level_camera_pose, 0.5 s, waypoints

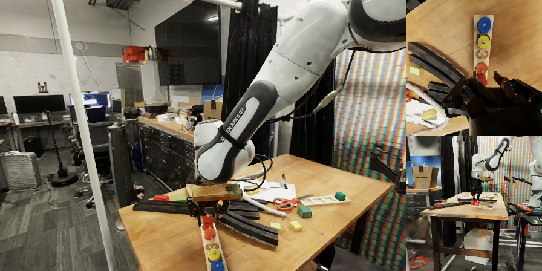R 8 442 570, -1 100 1, -99 -1 -14, 51. Camera 508, 0 24 97, 100 2 0
R502611393499600501401499486051

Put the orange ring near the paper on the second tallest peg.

R510600439501600500403501475050
